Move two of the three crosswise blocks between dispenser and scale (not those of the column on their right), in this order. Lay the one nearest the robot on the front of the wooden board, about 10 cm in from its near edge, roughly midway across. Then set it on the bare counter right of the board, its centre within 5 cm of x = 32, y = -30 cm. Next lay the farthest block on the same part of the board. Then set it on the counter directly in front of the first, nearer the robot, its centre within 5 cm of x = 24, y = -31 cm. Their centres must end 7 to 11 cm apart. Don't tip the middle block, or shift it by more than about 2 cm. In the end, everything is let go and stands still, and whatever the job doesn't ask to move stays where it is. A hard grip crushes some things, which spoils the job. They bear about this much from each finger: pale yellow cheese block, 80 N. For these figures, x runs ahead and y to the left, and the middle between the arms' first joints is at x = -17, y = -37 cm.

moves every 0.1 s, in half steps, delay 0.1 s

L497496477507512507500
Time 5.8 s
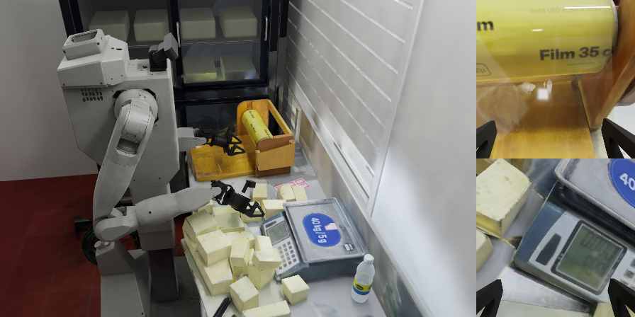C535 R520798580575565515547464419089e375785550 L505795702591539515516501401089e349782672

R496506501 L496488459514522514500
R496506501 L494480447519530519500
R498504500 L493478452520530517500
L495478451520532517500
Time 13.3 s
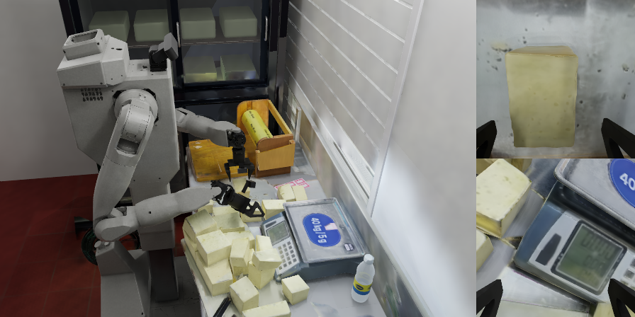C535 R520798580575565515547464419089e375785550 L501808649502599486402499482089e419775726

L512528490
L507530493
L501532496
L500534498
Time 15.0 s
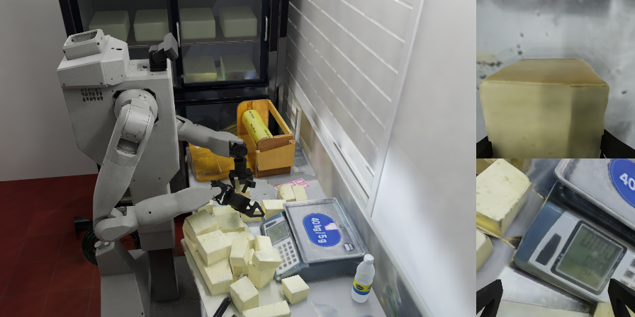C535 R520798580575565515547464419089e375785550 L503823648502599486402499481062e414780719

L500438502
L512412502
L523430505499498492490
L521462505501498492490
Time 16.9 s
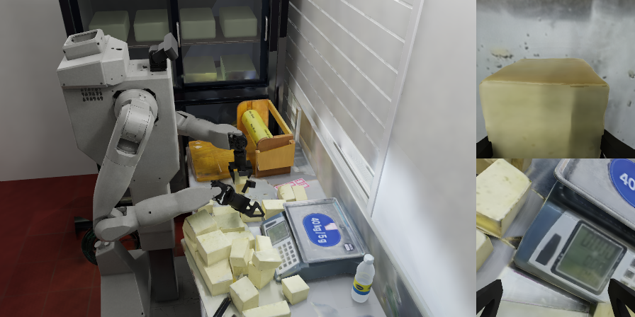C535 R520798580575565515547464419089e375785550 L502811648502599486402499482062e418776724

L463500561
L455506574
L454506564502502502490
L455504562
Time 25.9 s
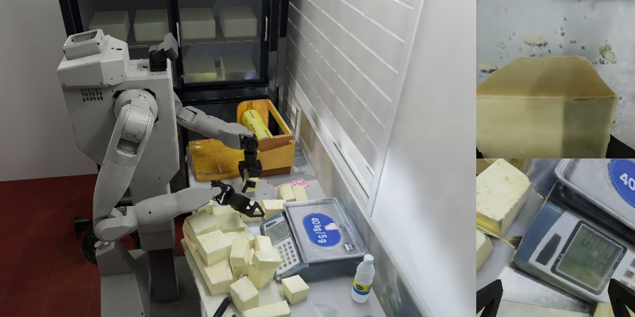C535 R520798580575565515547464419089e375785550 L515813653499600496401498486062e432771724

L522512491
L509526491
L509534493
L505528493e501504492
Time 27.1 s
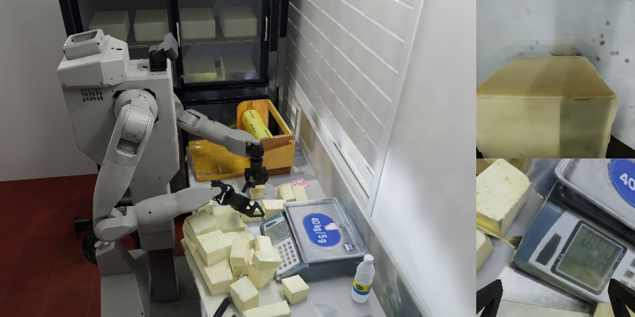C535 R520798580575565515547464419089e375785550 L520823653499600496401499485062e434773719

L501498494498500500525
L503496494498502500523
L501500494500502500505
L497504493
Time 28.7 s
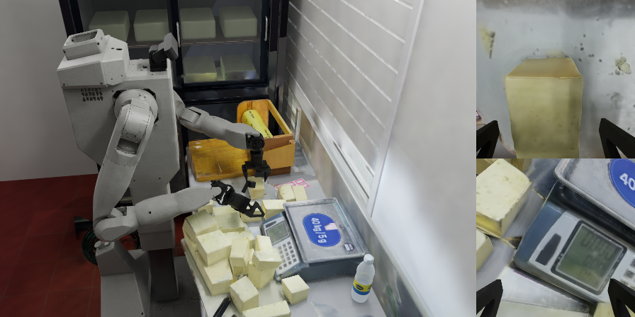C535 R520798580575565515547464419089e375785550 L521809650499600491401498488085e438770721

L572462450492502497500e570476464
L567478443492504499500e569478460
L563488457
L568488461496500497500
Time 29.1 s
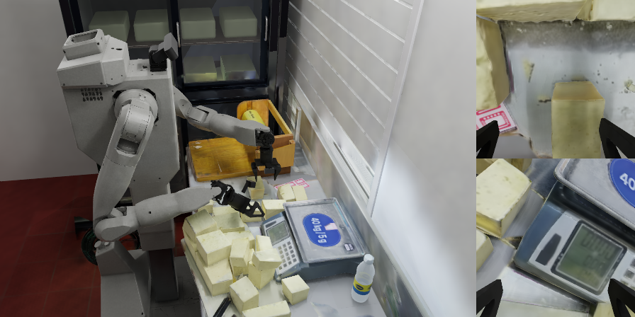C535 R520798580575565515547464419089e375785550 L533803641500599486401498489085e449766715

L565490455494502499500
L562490452492502499500
L562488452492502499500e549478457
L563490455494500499500e551474457
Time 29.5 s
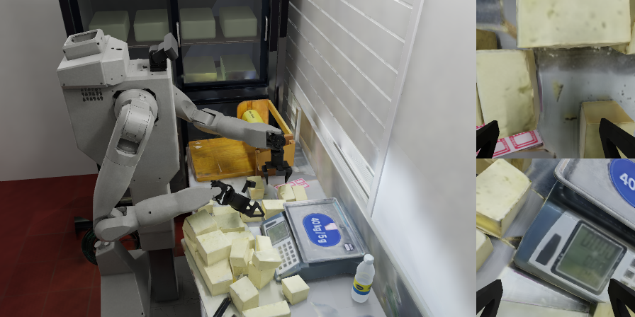C535 R520798580575565515547464419089e375785550 L545802634500598482401498489085e457764705

L562488461496500497500
L567492459494502497500
L563500457494502499500
L559504458494502499500
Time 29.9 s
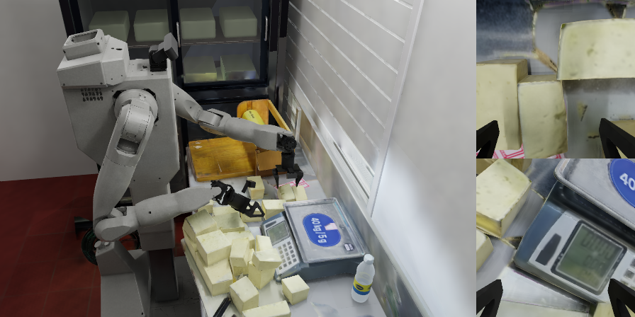C535 R520798580575565515547464419089e375785550 L557802627501598479401499490085e465761697

L537498471
L529502480496500499494
L528506486496500499494e519484481
L530510488498500500495e521482481
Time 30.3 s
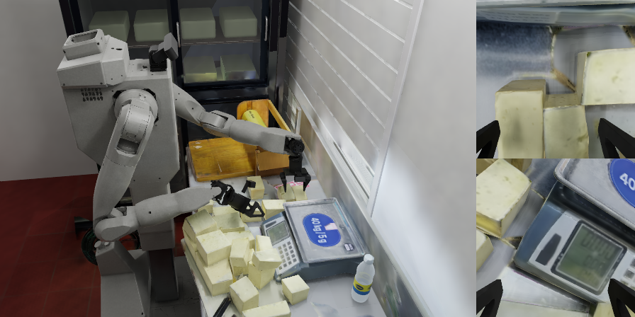C535 R520798580575565515547464419089e375785550 L564803621501597476400499491081e470758688

L526504488
L522500485
L516500486496502499500
L514502490
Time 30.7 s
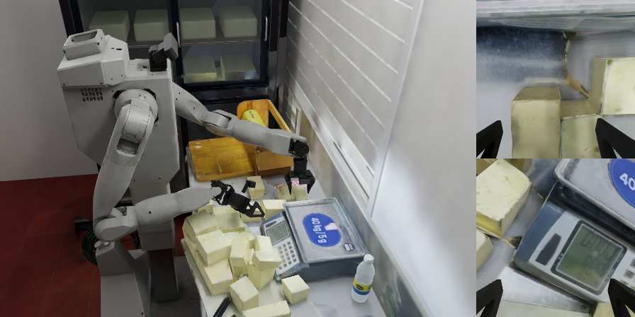C535 R520798580575565515547464419089e375785550 L568805620501597476400499491079e472755685

L515504494
L517502492
L514498490
L507494491
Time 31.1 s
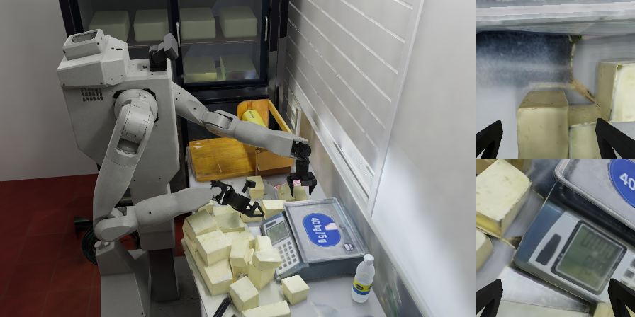C535 R520798580575565515547464419089e375785550 L571807619501597475400499491079e474755682

L505494497
L504496501
L504496501
L504496501
hold
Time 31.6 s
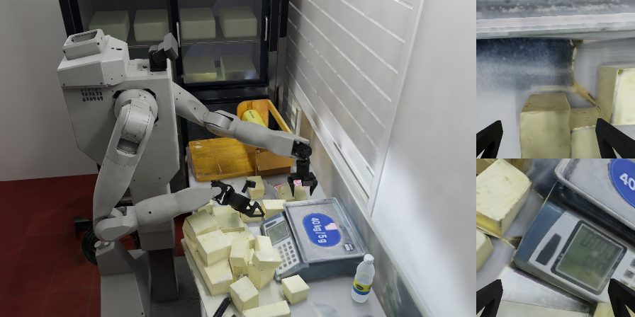C535 R520798580575565515547464419089e375785550 L571806618501597475400499491079e474754681

hold
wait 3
L503508494
L508516489
L506522485
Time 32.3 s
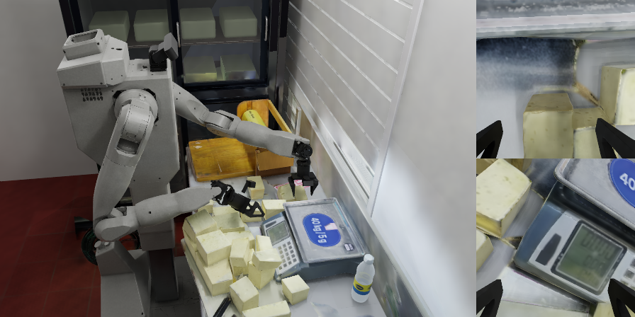C535 R520798580575565515547464419089e375785550 L572807618502597475400499491079e474754680

L506520485
L504520488
L503522494
L501524496
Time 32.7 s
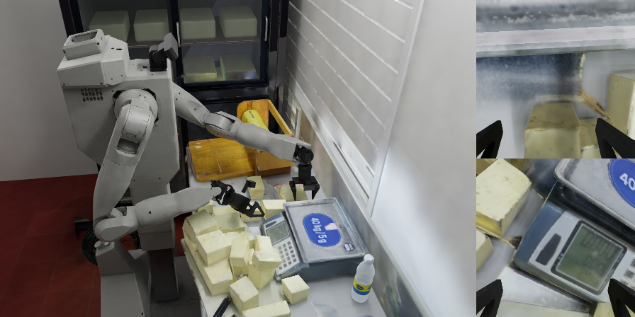C535 R520798580575565515547464419089e375785550 L573811616502597475400499491079e475753677

L498528498
L498528502
L495526503
L494522513
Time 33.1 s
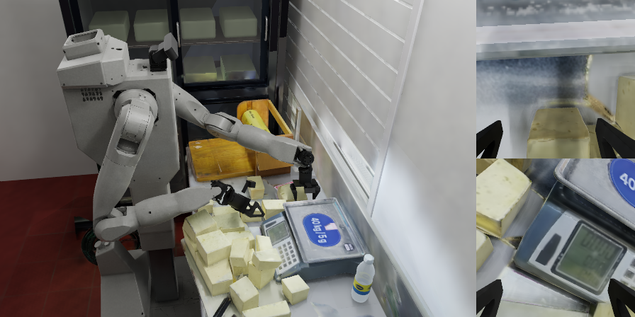C535 R520798580575565515547464419089e375785550 L575814616502597475400500492079e475753675

L491520519e497504522
L494512515500500502460e499502520
L499508520502498500460
L503500508500498498460
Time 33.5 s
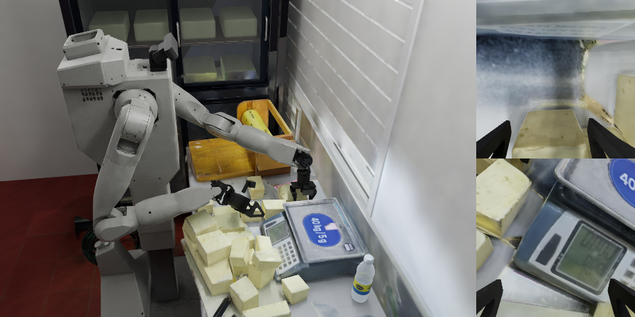C535 R520798580575565515547464419089e375785550 L573818617500596474400498492057e474754677

L501502506502500498460
L501500504500500498460
L501500504500500500460
L509480505
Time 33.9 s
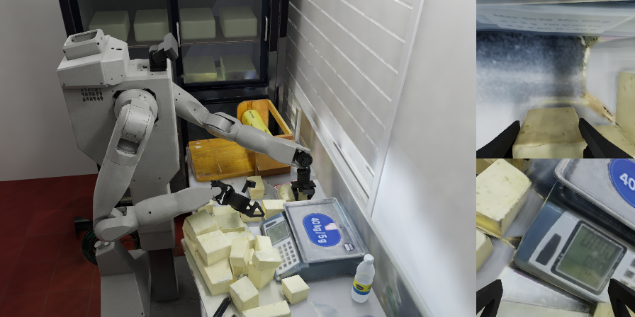C535 R520798580575565515547464419089e375785550 L573818618501596474400498491049e474754677

L516458504
L518422503
L520392499
L517376496
L514374498
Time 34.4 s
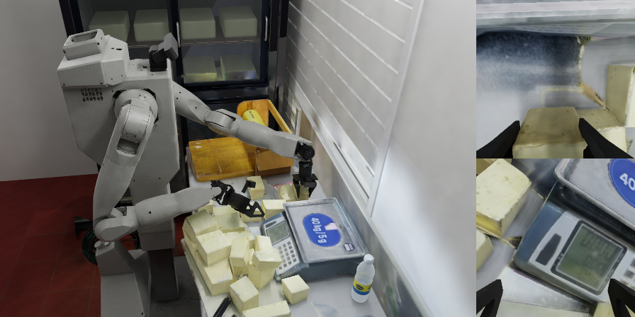C535 R520798580575565515547464419089e375785550 L574806619499597474400497491049e476751680

L508420497
L508464499
L504492501
L496498497
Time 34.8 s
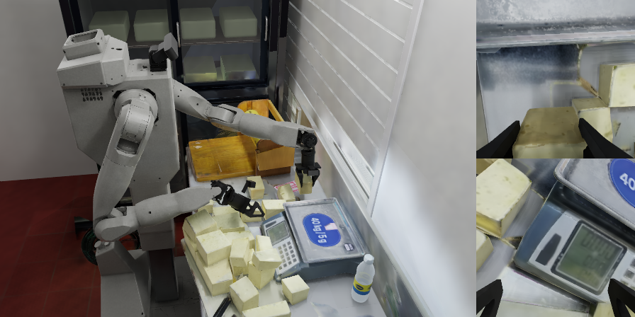C535 R520798580575565515547464419089e375785550 L576794619501597474400499492049e479747683

L498494498
L500494498
L500494498
L500496498
L502496498
L502496498
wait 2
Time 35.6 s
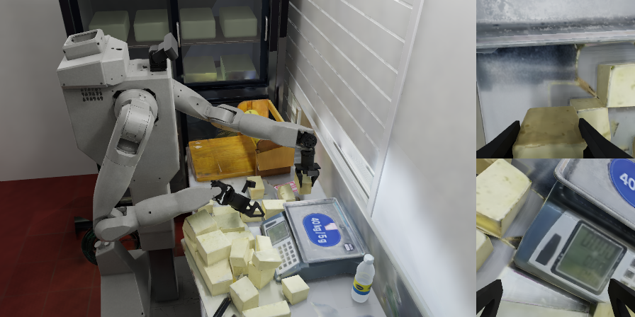C535 R520798580575565515547464419089e375785550 L575794619501597474400499492049e479748683

hold
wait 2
L477502507
L454502513
L430508520
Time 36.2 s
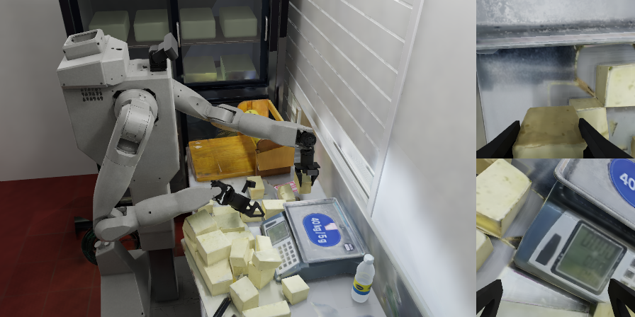C535 R520798580575565515547464419089e375785550 L573792618501596473400499492049e478749686

L423520527502498500490
L426520525
L424514521e460524565
L424510521e460520565
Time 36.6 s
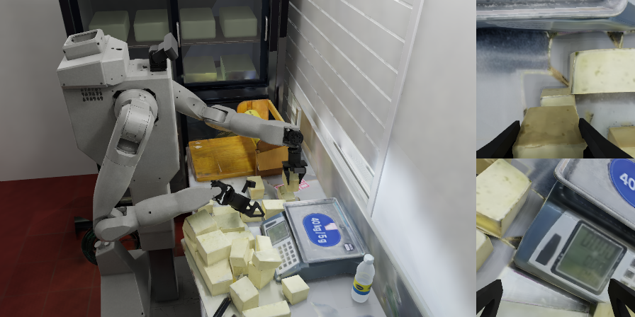C535 R520798580575565515547464419089e375785550 L560793623502597474400499491049e470755697

L422504519
L426508525
L422512523
L418514520502498502490
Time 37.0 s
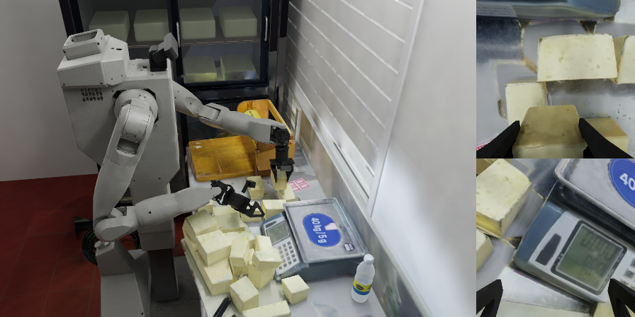C535 R520798580575565515547464419089e375785550 L546792626502596474400500491049e463758708

L420514521
L420512521
L422510521
L420512523
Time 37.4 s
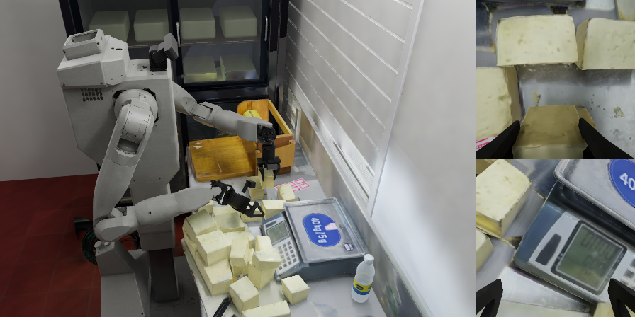C535 R520798580575565515547464419089e375785550 L532793630502597474401499490049e454762717

L420512525e431534526
L420512525
L422514523
L414518524
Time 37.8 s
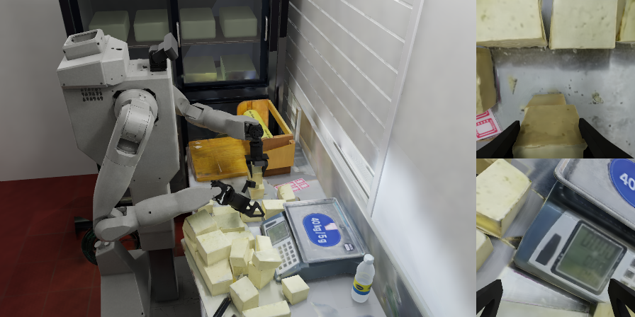C535 R520798580575565515547464419089e375785550 L519793635503597475401501489049e442766723

L419512529
L431512542500498500490
L433512547
L430514548
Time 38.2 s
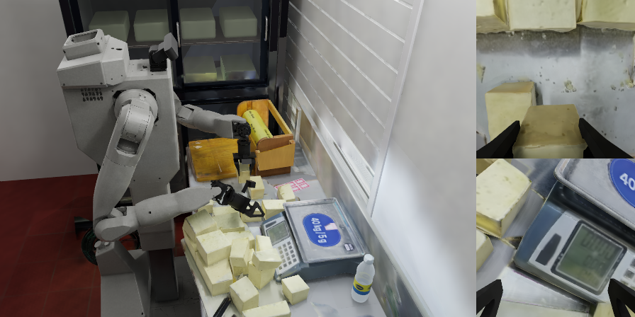C535 R520798580575565515547464419089e375785550 L505794641503597474401500489049e429770728

L434514553
L441514558502498502490
L443514560
L446514563
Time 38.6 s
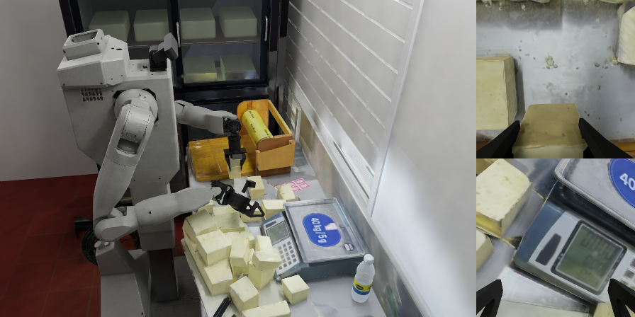C535 R520798580575565515547464419089e375785550 L495795652503597474401500487049e416768737

L446512563
L448514565
L448514565
L448516565e428458550
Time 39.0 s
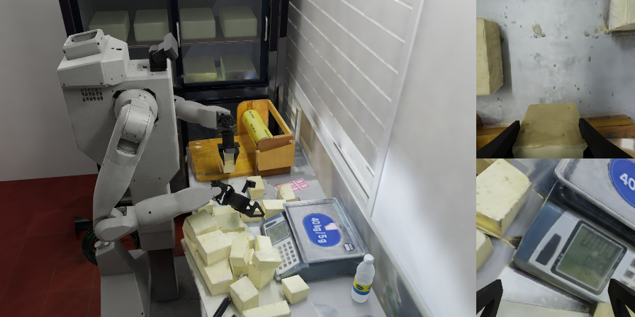C535 R520798580575565515547464419089e375785550 L487795664503597474401500487049e404763746

L446516563e428454548
L446514567
L450512567502500502490
L446514563
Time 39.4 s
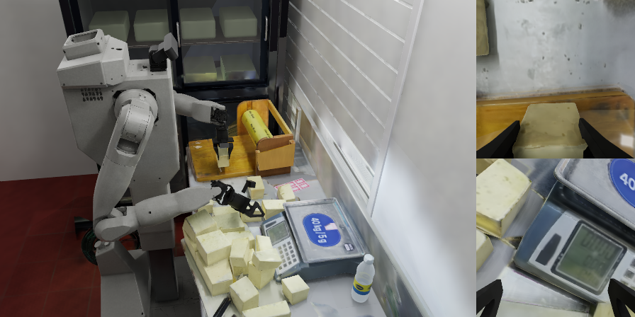C535 R520798580575565515547464419089e375785550 L480796677504597474401500487049e391755755

L444516563
L442518564
L442516564499500504490e424446525
L442516566e422442523
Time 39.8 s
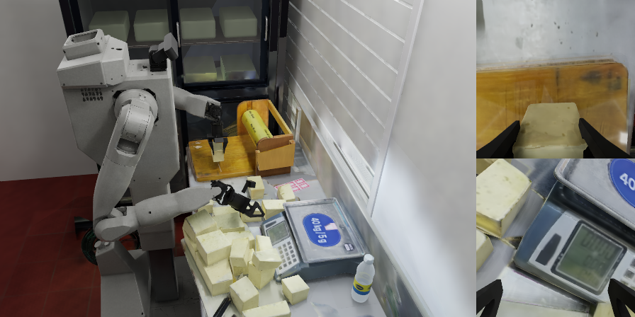C535 R520798580575565515547464419089e375785550 L474797690504597475401501486049e380746761

L439516570e420436523
L435518571e420430523
L445516559e437442517
L455532546e450460509
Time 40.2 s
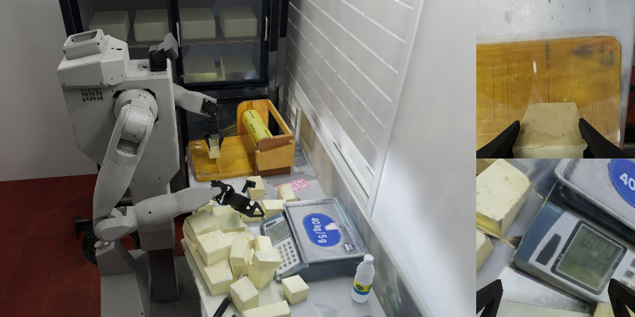C535 R520798580575565515547464419089e375785550 L468798699504597474401501485049e370739763

L461544531e461476502
L467550517
L477540507
L490526503
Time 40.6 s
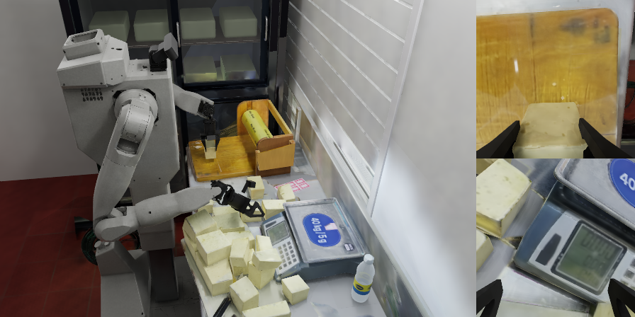C535 R520798580575565515547464419089e375785550 L463804704503597474401499486049e365735764

L494522499
L492522499
L496520497
L500518500
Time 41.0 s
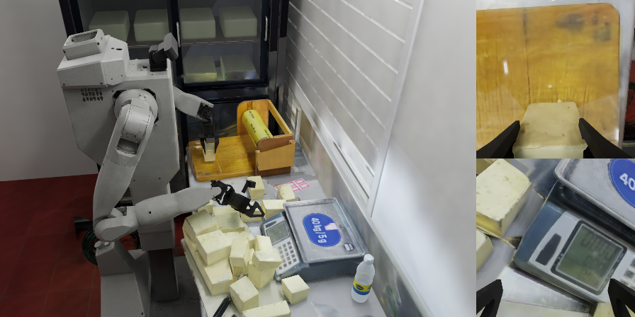C535 R520798580575565515547464419089e375785550 L462807704502597474401498486049e364736763

L500520500
L500518500
L500514502502500498526
L499510504502498498526
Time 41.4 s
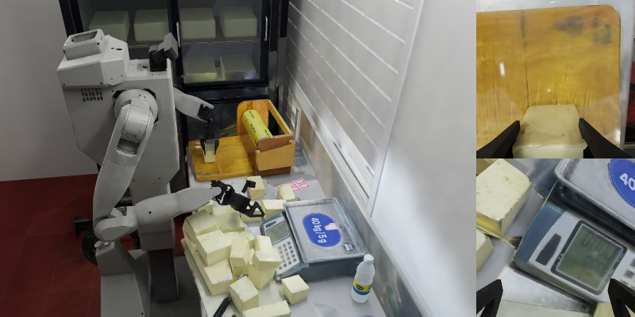C535 R520798580575565515547464419089e375785550 L462809703502596473401498486050e364737763

L499510506502498498524
L494508501500500502506
L490510499
L492508499
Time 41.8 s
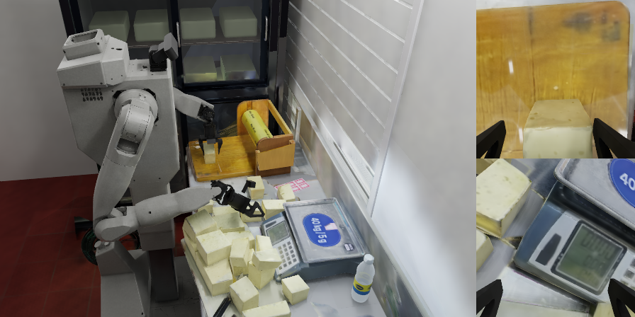C535 R520798580575565515547464419089e375785550 L464809704504597474401500486074e364737763

L494506499
L496504499
L496502499
hold
hold
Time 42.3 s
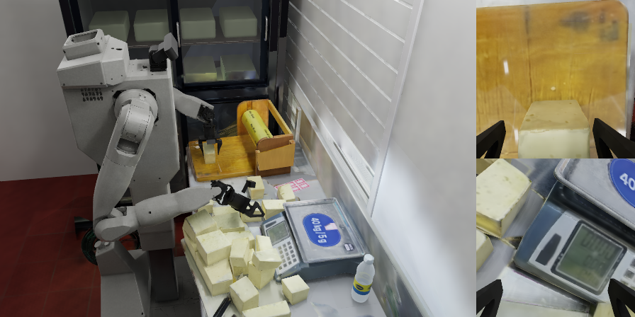C535 R520798580575565515547464419089e375785550 L463809704503597474401499486074e364737763

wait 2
L500504512
L496508526
L495512534
L491512535
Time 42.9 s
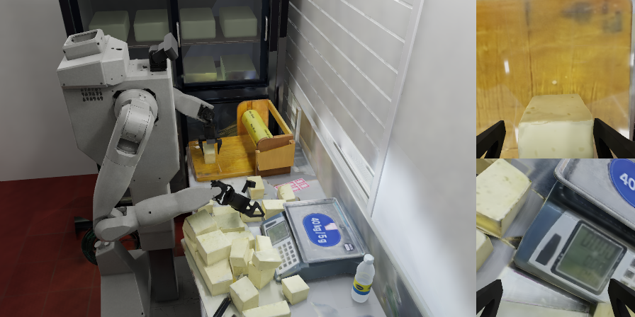C535 R520798580575565515547464419089e375785550 L463810707504597475401500486074e363736763

L491512531
L491512533
L491512531
L491512533
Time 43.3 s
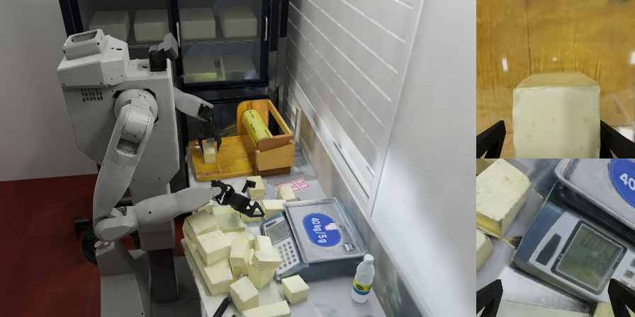C535 R520798580575565515547464419089e375785550 L462812714504597475401500486074e361734763

L495508519500500502460
L497504508500500502460
L500500500500500500460
L506498499501500496460
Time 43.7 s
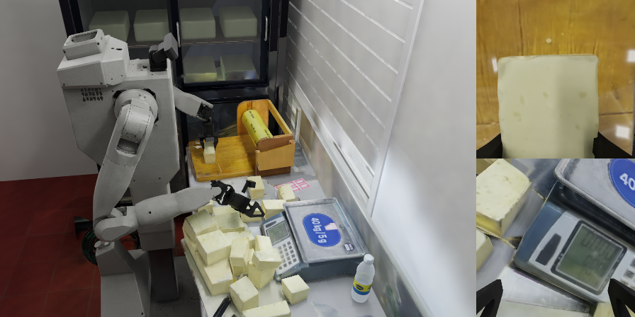C535 R520798580575565515547464419089e375785550 L460814717501597475401498486050e360732764

L506498499501500496460
L508498501499498496460
L508486499
L507474497
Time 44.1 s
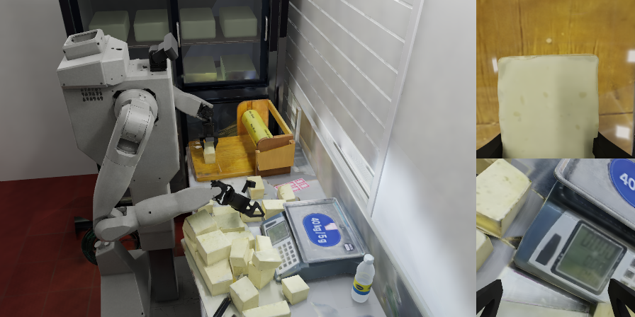C535 R520798580575565515547464419089e375785550 L460814717502597474401498486050e360732764

L510460487
L510450475
L505464479
L507478491
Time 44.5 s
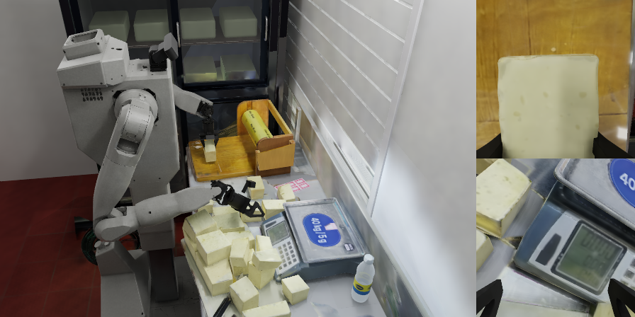C535 R520798580575565515547464419089e375785550 L461809715504597474401500485050e360731765

L500492500
L500494498
L500494500
L500492500
L500494500
L500496498
